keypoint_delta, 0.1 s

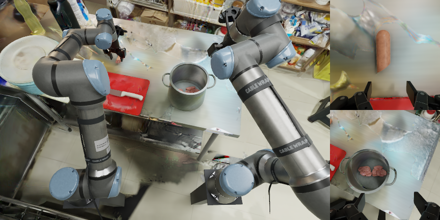R 239 622 577, -7 95 30, 97 0 23, 88. L -287 954 853, 0 100 0, 97 0 -25, 65. Camera 1022, 1 89 46, 100 -1 0

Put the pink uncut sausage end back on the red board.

R500500500505500501496500499 L502501520504500498495500501
